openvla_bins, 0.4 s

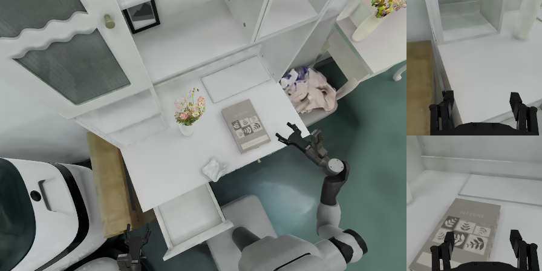R 378 -27 1041, -65 -64 42, 75 -62 21, 72. L -274 382 931, -3 -85 53, 100 -4 1, 72. Camera 1200, 1 -27 -96

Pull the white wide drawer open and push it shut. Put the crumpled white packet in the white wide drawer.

130 159 145 128 132 137 228 156 113 142 113 127 145 210
